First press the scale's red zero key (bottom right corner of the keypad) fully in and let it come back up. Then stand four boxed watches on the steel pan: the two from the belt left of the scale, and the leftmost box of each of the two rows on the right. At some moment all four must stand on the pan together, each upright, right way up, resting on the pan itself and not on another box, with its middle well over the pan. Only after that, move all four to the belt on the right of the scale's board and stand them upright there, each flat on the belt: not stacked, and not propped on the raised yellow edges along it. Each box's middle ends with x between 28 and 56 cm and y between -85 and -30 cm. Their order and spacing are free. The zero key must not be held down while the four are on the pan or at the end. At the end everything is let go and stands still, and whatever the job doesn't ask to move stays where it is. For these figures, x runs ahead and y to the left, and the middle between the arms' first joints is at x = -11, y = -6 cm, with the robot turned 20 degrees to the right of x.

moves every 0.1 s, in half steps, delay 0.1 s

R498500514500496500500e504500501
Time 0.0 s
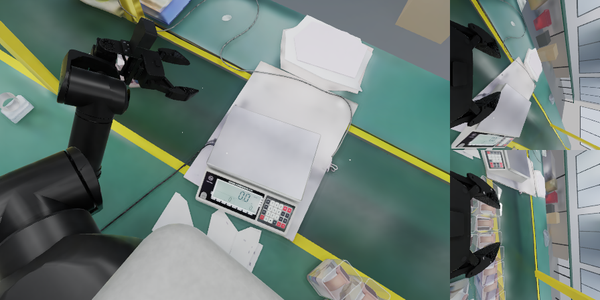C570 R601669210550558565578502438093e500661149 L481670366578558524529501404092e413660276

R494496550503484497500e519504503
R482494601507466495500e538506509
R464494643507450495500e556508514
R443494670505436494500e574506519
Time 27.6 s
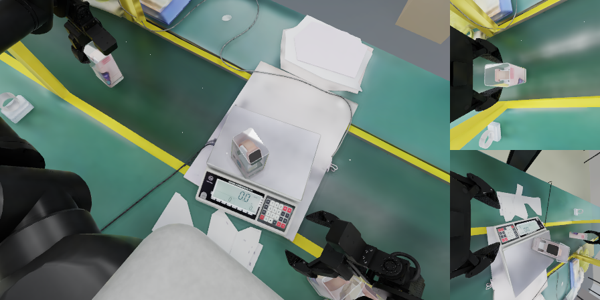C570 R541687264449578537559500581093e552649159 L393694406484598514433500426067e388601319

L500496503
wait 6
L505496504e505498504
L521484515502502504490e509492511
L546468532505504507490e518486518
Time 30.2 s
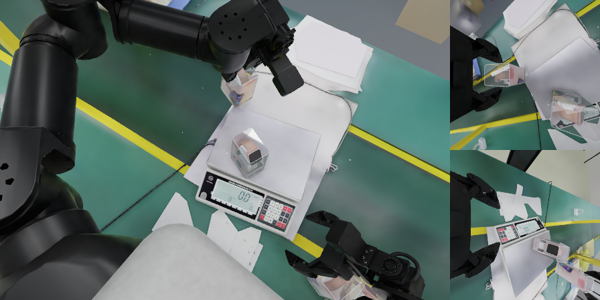C570 R541687264449578537559500581093e552649159 L511664362485596524416501445067e438595339

L541498406490506494490e534514497
L524500444494504498490e521510497
L510500477e508504499
L502502494
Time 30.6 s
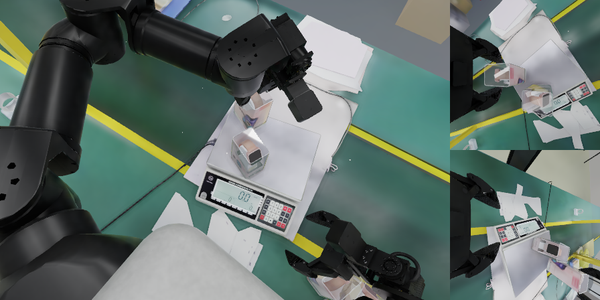C570 R541687264449578537559500581093e552649159 L518663346489598518415500448067e445598339

L501502498
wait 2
L510506495
L515512492
L519514490
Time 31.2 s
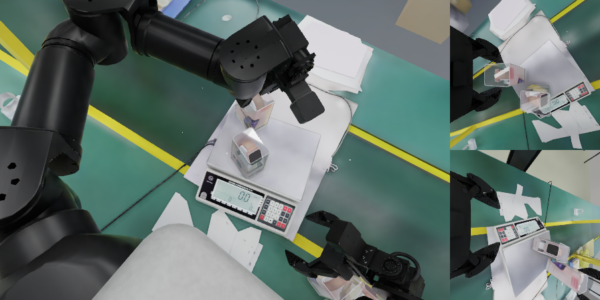C570 R541687264449578537559500581093e552649159 L520664345489598518415500448067e446598339

L518514492e521480500
L519514490e524474500
L518508494
L516514493
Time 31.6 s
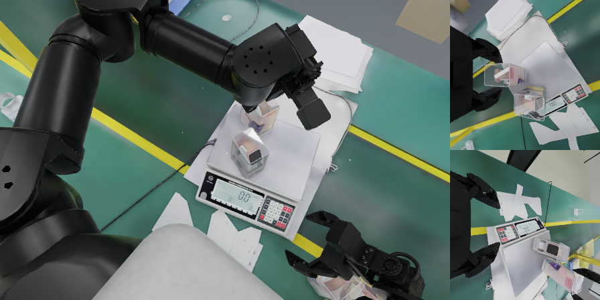C570 R541687264449578537559500581093e552649159 L523666343489598518415500448067e451596338

L515518495
L511522494e517484499
L507524495e514480499
L504518501
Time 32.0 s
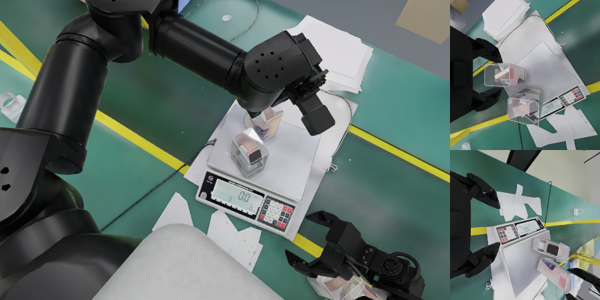C570 R541687264449578537559500581093e552649159 L526670341489598517415500448067e454595338

L502522501
L500516500500500500518
L498508499500500500518
L500502500500500500515
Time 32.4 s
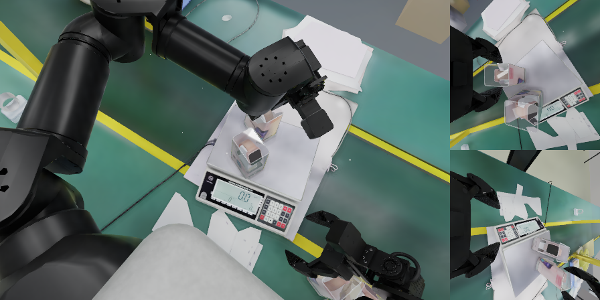C570 R541687264449578537559500581093e552649159 L527673342489598518415500448072e455595338

L498502499499500502506
hold
hold
hold
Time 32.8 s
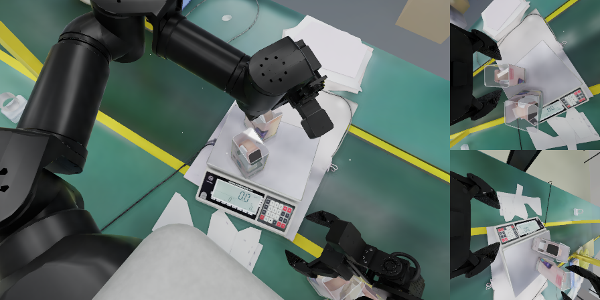C570 R541687264449578537559500581093e552649159 L527673342489598518415500448084e455595338

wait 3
L500492500
L500484500
L502478501e499468502
L502476501e499464502
L502474504
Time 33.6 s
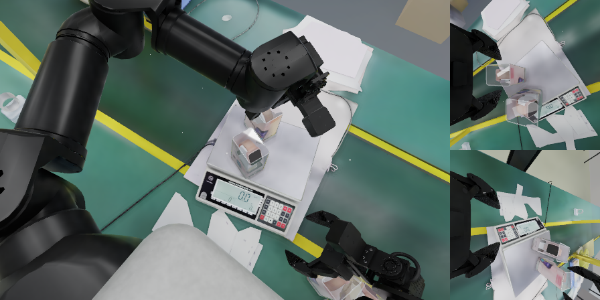C570 R541687264449578537559500581093e552649159 L526671341489598517415499448084e456592338

L500478500
L500480497
L501478498
L500478500e498470499
